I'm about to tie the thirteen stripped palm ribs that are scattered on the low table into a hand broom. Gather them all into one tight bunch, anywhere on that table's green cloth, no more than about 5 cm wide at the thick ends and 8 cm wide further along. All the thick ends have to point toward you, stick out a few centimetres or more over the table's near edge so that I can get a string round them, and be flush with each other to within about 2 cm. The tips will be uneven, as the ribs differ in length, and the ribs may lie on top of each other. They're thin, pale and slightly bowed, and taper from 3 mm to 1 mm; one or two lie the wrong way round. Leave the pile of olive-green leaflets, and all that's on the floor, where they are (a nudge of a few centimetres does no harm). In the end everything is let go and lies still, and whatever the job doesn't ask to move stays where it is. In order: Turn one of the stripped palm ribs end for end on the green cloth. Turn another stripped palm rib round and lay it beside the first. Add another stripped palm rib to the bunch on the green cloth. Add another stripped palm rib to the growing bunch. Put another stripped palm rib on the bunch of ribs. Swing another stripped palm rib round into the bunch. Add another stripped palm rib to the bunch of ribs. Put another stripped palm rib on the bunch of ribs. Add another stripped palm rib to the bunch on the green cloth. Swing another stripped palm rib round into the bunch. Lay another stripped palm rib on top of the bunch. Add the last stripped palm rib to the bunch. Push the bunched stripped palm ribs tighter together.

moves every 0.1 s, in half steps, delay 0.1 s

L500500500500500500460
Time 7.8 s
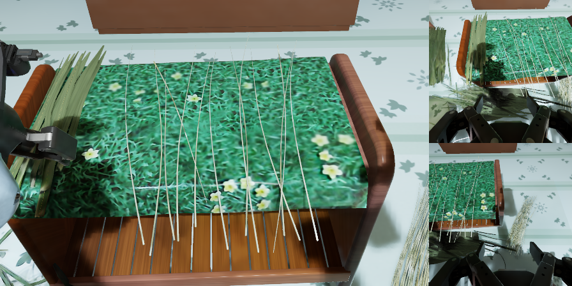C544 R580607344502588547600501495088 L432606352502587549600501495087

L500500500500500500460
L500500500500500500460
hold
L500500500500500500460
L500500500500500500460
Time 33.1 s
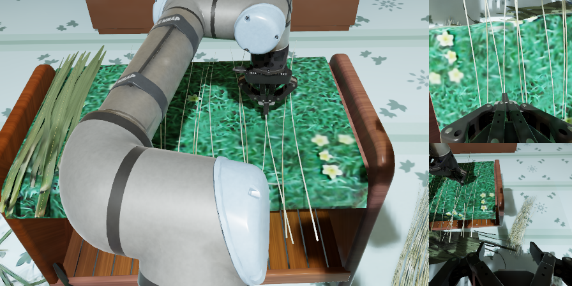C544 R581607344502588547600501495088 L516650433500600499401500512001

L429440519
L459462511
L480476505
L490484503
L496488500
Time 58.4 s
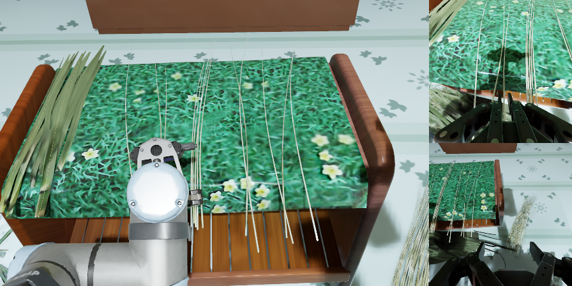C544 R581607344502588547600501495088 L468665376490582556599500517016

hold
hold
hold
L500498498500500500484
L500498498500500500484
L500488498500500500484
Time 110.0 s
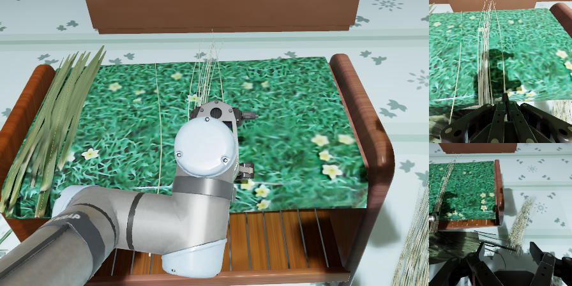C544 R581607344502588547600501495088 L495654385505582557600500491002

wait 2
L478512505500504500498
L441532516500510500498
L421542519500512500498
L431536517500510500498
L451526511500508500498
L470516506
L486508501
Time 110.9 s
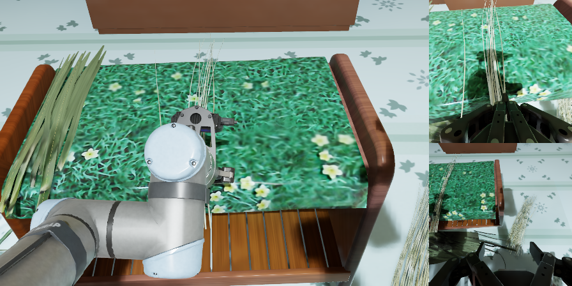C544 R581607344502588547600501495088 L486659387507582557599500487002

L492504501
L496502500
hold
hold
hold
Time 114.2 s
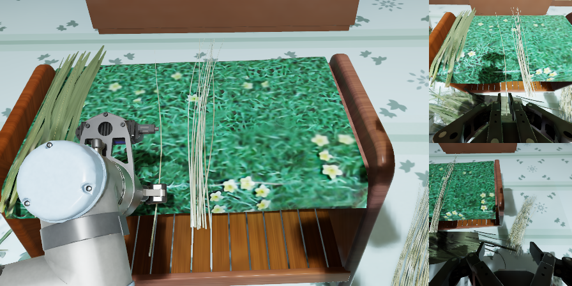C544 R581607344502588547600501495088 L460638361500581558600500500018

L512646627
L520658619
L523652601
L521624573
L515586545
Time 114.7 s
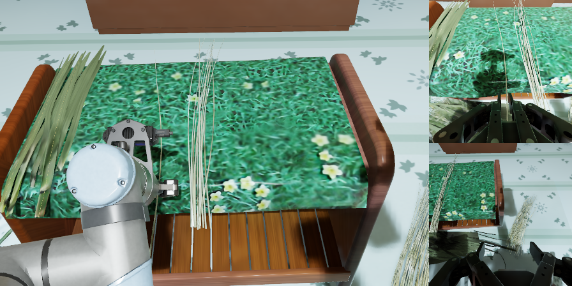C544 R581607344502588547600501495088 L462659379500582558600500500018

L510554523
L507530510
L502516504
L502508500
L500506498
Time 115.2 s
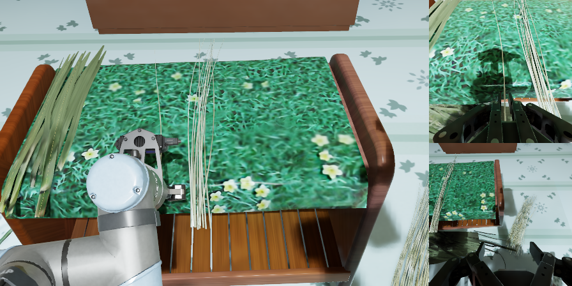C544 R581607344502588547600501495088 L463665382500582558600500500018

L500504498
hold
hold
hold
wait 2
L500498500500502500482
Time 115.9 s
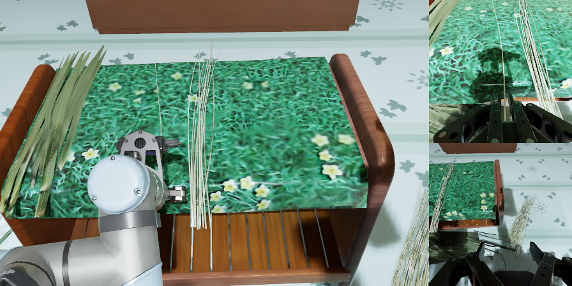C544 R581607344502588547600501495088 L463666382500582558600500500018

L500498500500502500482
L500488500500502500482
L500478500
L527460512500500500495
L552444525
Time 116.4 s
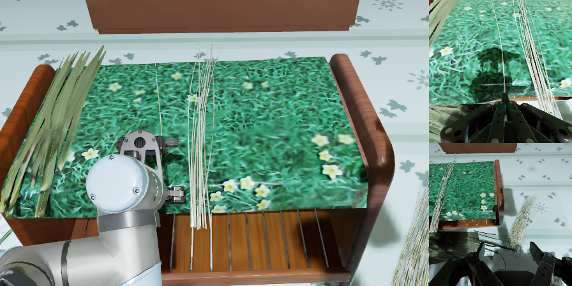C544 R581607344502588547600501495088 L464663382500582557600500500002

L576432533
L593426540
L576442531
L556460522
L533476514
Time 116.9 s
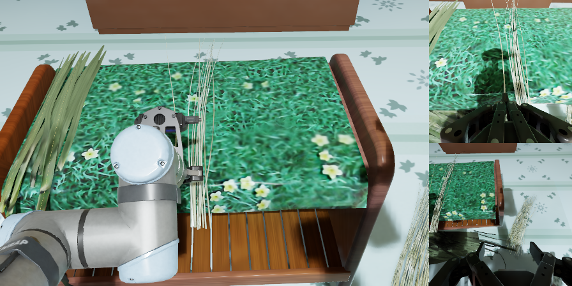C544 R581607344502588547600501495088 L474655386500582558600500500002

L516488507
L508494503
L504498504
hold
hold
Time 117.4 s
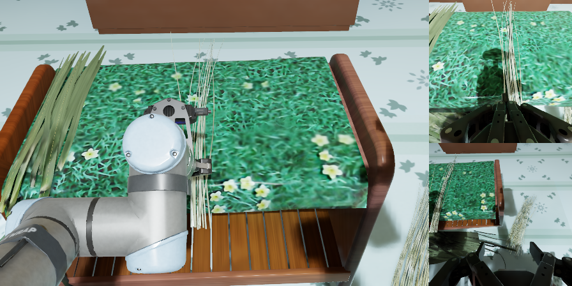C544 R581607344502588547600501495088 L476653387500582558600500500002

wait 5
L521510509500508500498
L562532526500524500498
L582544533500532500498
L576538529500528498498
L555528520500520500498
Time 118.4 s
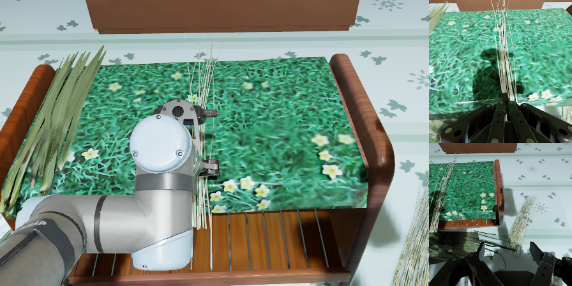C544 R581607344502588547600501495088 L483658390506582557599500490002

L533516512500512500498
L518506507
L508502503
L506500502
hold
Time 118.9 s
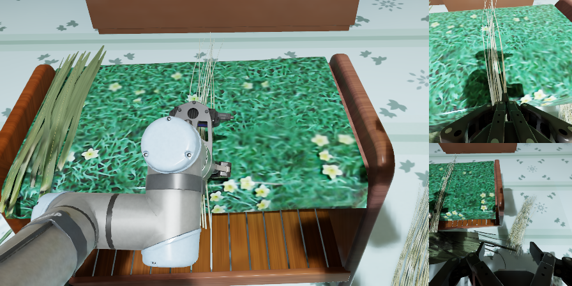C544 R581607344502588547600501495088 L486659391508582557599500486002

hold
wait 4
L497504508
L496510526
L494514536500502500498
L496514532
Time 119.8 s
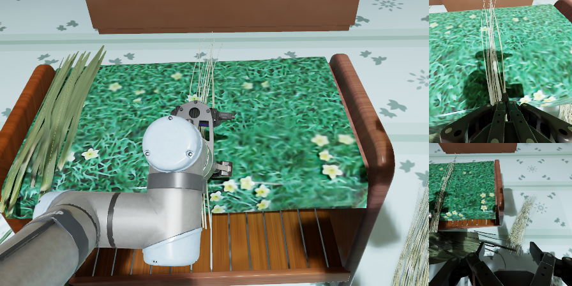C544 R581607344502588547600501495088 L487659393508582557599500486002

L498510524
L499506514
L499504508
L498502504
hold
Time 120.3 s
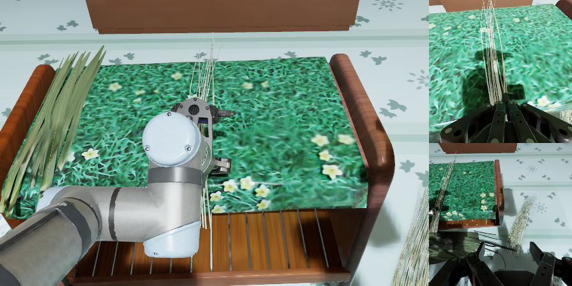C544 R581607344502588547600501495088 L486661396508582557599500485002

hold
L500500500500500500540
L500500500500500500540
L502464524500500500540
L503428550500500500540
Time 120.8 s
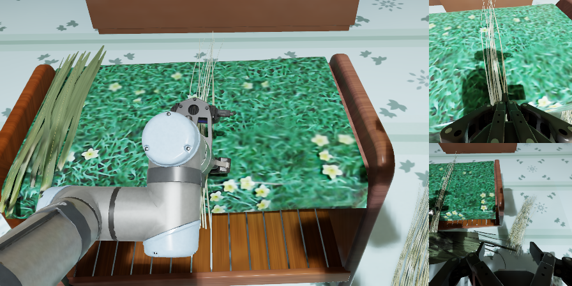C544 R581607344502588547600501495088 L486660396509582557599500485015

L503432548498500500540
L503446538498500500540
L501468522498500500536
L501484510500500500536
L500494504500500500525
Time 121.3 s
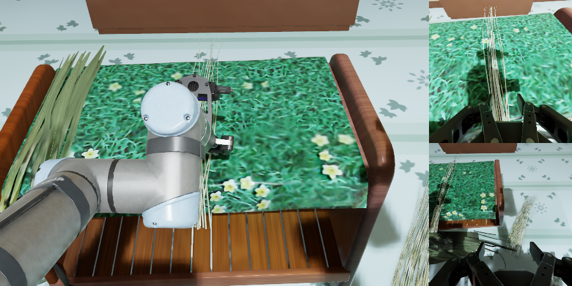C544 R581607344502588547600501495088 L487652402508582557599500485067

L500498500500500500511
hold
hold
hold
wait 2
L500500506
